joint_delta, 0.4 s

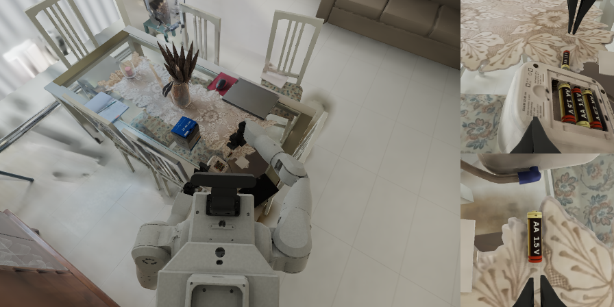R joints -58 -19 76 50 9 26 75, 666 -36 59, -23 30 -92, 62 78 10, 5. L joints -17 14 -11 -106 5 17 13, 516 113 79, 84 -43 -34, -46 -89 0, 0. Camera -101 -11 1387, 48 0 -88, 3 -100 2

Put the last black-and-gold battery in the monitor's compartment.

R508504505499508497487524 L500499498503497518495500
